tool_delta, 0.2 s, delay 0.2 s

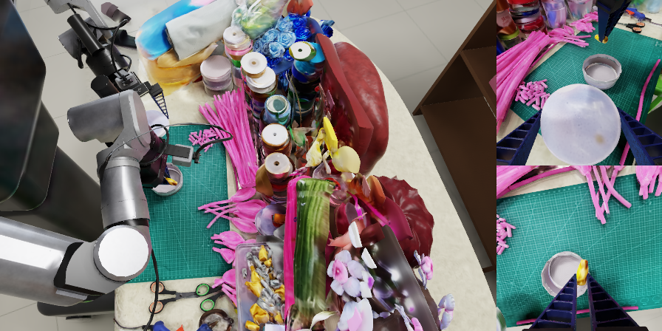R -218 793 345, 21 98 -1, -6 0 -100, 15. L -281 798 510, 54 50 -67, -78 0 -63, 97. Camera 886, -2 90 44, 100 2 0

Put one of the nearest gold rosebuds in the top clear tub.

R482482525500499500493 L500500500500500500460
